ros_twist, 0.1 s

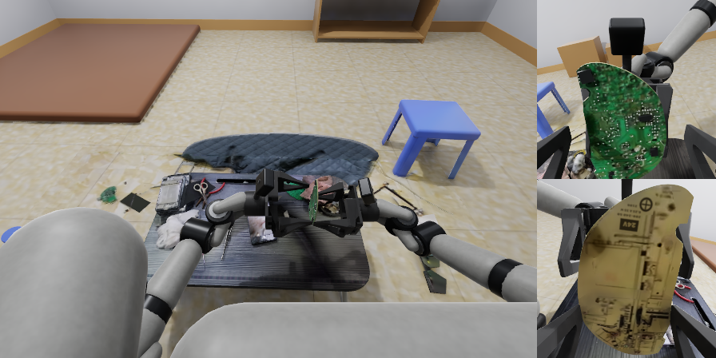R 443 -53 163, 1 100 -1, 98 -1 21, 68. L 436 -23 195, 0 -100 0, -98 0 -20, 89. Base. Camera 61 59 656, 70 0 -71, 0 -100 0

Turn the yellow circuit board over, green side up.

right_twist: {linear: {x: 0.000, y: 0.000, z: 0.000}, angular: {x: 0.00, y: 0.00, z: 0.00}}
right_gripper: {position: 0.057}
left_twist: {linear: {x: -0.007, y: -0.035, z: 0.000}, angular: {x: -0.01, y: 0.02, z: -0.02}}
left_gripper: {position: 0.089}
cmd_vel: {linear: {x: 0.000, y: 0.000}, angular: {z: 0.00}}
